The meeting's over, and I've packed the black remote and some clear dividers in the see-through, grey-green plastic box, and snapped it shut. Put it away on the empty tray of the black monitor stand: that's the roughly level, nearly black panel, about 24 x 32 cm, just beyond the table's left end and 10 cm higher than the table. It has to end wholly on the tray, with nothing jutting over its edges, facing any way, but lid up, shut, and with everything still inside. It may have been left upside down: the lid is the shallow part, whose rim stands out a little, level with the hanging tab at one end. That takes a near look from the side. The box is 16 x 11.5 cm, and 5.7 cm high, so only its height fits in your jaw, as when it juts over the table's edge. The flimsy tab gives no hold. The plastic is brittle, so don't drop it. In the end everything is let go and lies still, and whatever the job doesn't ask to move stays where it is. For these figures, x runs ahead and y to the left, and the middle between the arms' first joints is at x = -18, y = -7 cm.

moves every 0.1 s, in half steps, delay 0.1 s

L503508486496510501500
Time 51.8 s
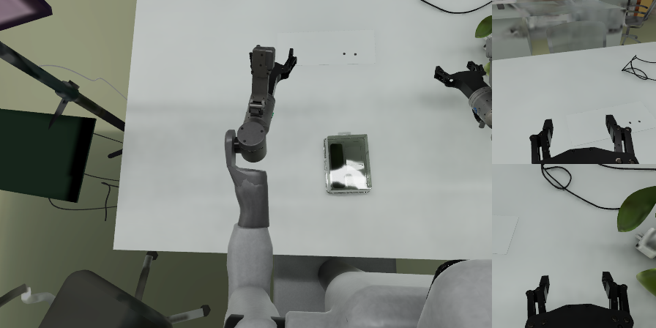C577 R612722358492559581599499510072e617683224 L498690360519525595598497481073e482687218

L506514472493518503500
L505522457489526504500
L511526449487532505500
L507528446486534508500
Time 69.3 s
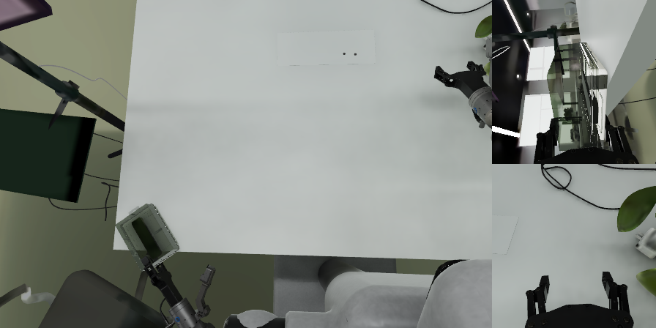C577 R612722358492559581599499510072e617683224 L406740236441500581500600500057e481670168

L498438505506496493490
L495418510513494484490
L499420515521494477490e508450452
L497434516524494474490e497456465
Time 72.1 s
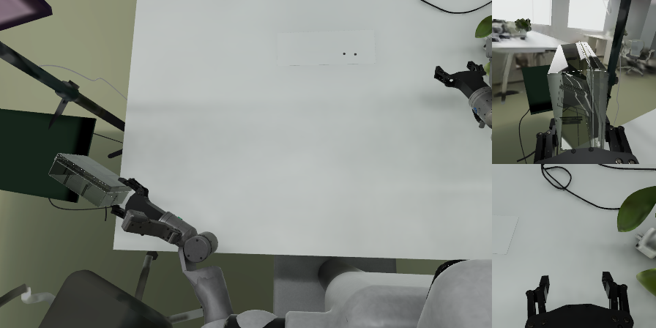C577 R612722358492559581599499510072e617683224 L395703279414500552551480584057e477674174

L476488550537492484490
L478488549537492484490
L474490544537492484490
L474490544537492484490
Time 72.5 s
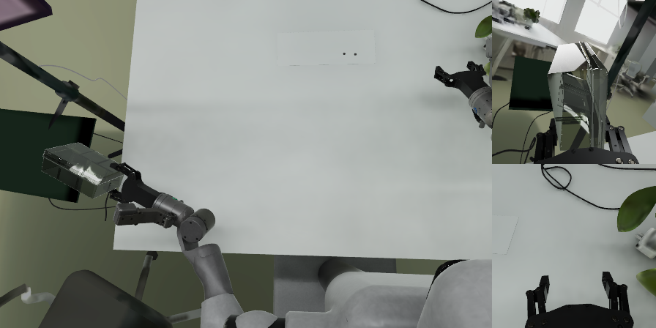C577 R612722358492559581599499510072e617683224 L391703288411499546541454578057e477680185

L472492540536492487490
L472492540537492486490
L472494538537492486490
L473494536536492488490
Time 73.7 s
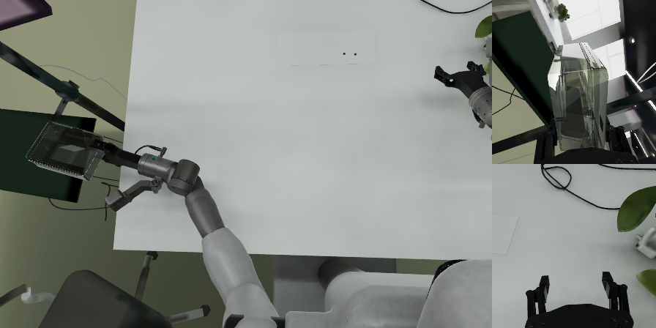C577 R612722358492559581599499510072e617683224 L376706306405498530510404525057e480687219

L486500508524494495490
L485500510523496493490
L489496506514498497490e493496515
L489496504515496499490
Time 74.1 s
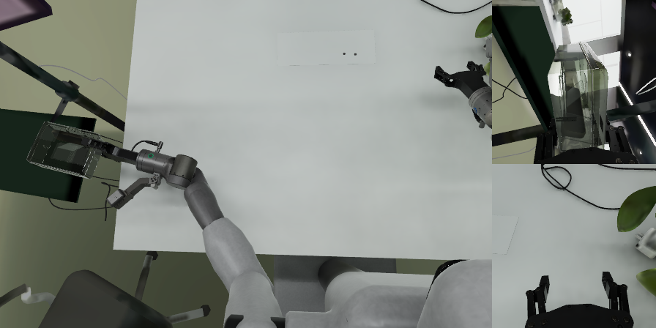C577 R612722358492559581599499510072e617683224 L374707308404498527505401512057e482686225

L487496505521496499490
L486500508524494495490
L491498504516496496490
L495496504506498500490
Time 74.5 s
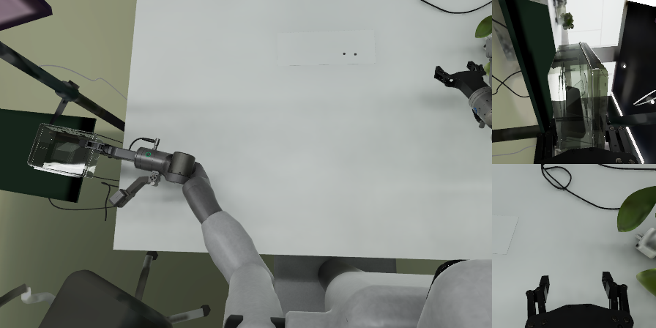C577 R612722358492559581599499510072e617683224 L372708309403498524502400499057e482686229

L497494499
L498492501
L497492499
L497492499
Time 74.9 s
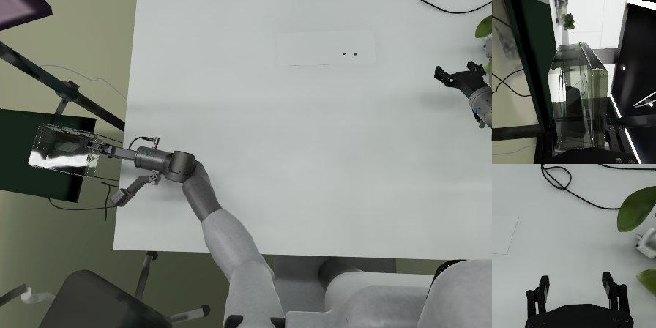C577 R612722358492559581599499510072e617683224 L372709309403498524501400497057e482685231

L498492501
L498494501
L498496501
hold
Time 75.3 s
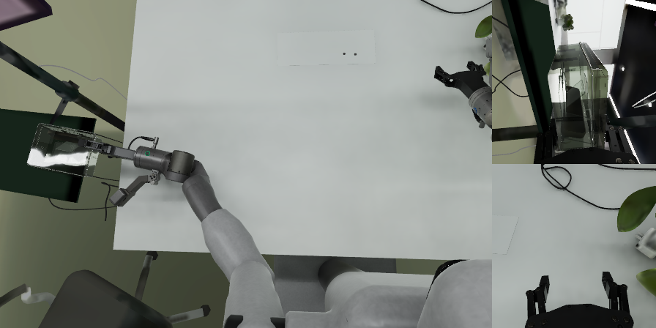C577 R612722358492559581599499510072e617683224 L372708309403498523502400497057e482685231

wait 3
L496504500
L491506499
L491508499
L489508500
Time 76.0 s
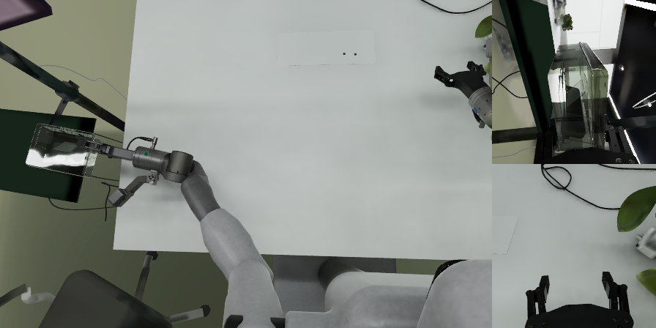C577 R612722358492559581599499510072e617683224 L370708309403497523502400497057e481685231

L489510500502502499490
L489508500
L490510497
L489510500
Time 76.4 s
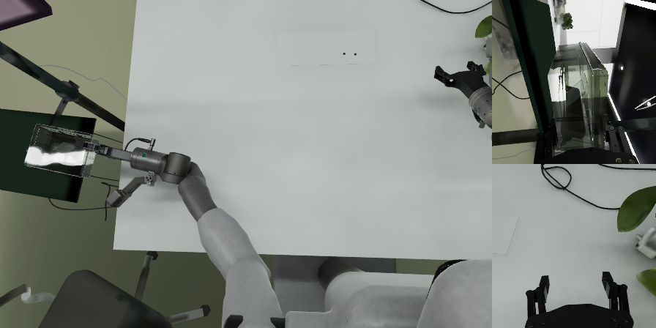C577 R612722358492559581599499510072e617683224 L368710309403497524502400496057e480685232

L491510499
L491510499e486498497
L491512499e486498497
L494508502498504501490
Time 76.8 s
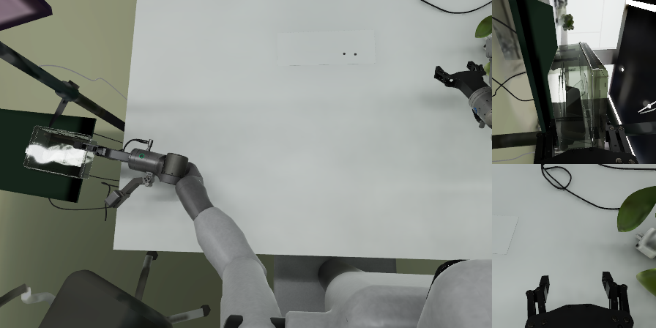C577 R612722358492559581599499510072e617683224 L367711308403497524502400496057e478684233

L498514501
L498518501
L499516498
L500514500
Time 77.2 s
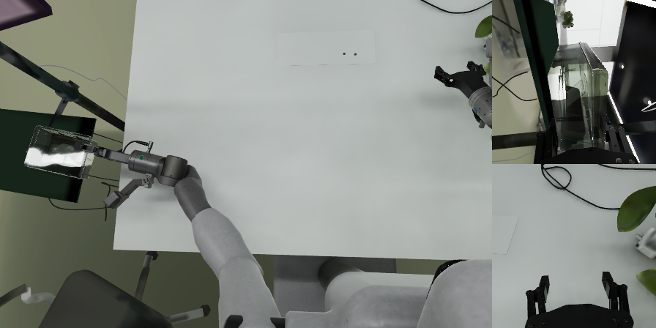C577 R612722358492559581599499510072e617683224 L366713308403497525503400497057e476684233

L500514500
L500512500
L500510500
L500510500
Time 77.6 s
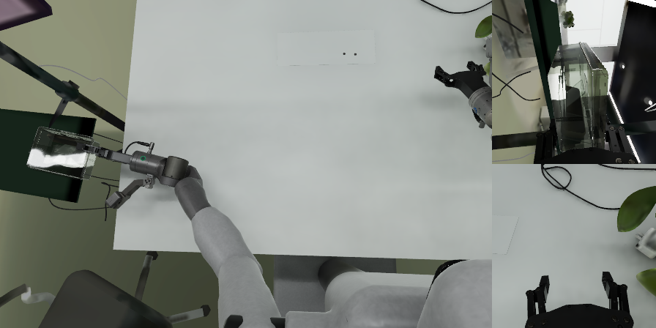C577 R612722358492559581599499510072e617683224 L366715308403497525502400497057e476683234

L500514500
L499514498
L499514498
L499518498
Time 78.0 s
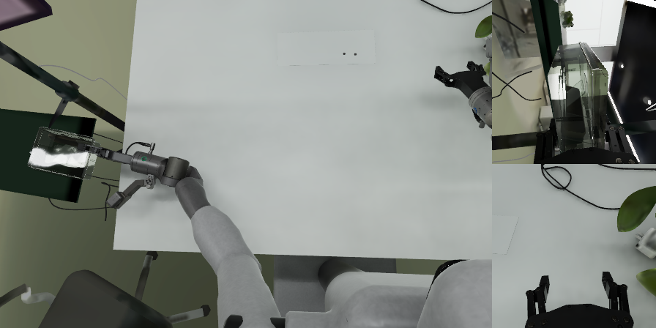C577 R612722358492559581599499510072e617683224 L365717309403496526503400496057e475683235

L500500500500500500490
L500500500
hold
L502504499
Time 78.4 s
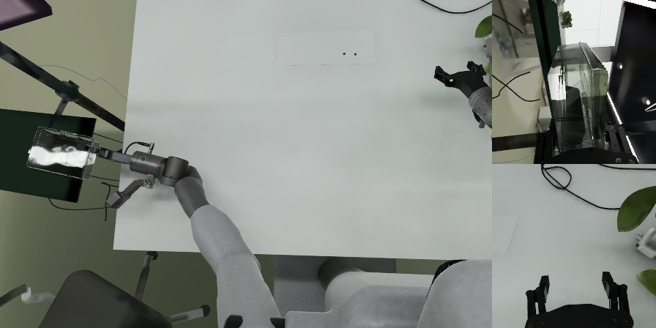C577 R612722358492559581599499510072e617683224 L365716309403495525504400496057e475683236

L502504499
L502504499500500500516
L503504501500500500516
L501502502500500500514
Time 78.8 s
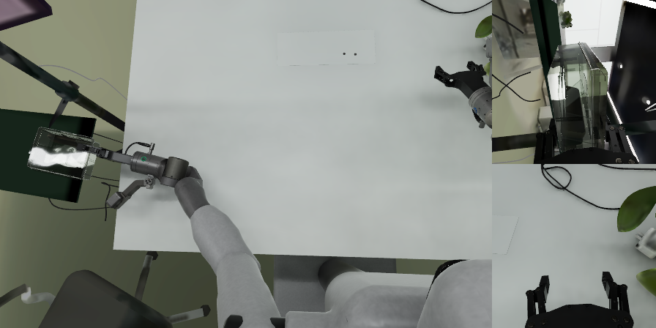C577 R612722358492559581599499510072e617683224 L365717308403495525504400496063e475683235

hold
hold
hold
hold
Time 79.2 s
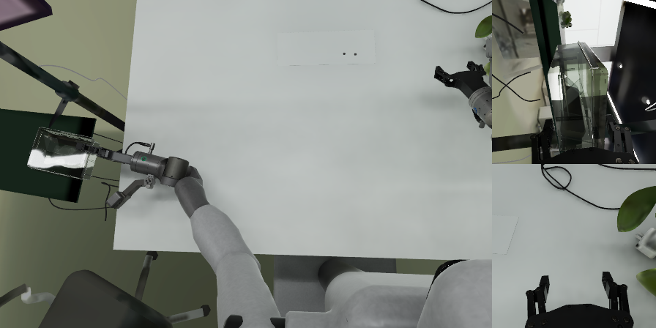C577 R612722358492559581599499510072e617683224 L365717309403495525504400496071e475683235

L514500497
L528500494
L543502488
L550500485
L536486478
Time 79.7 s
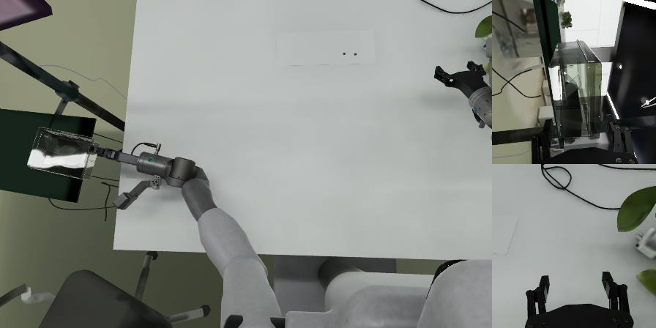C577 R612722358492559581599499510072e617683224 L370716308403495525504400496071e478684233

L522472473
L505456468
L499454470
L485470482
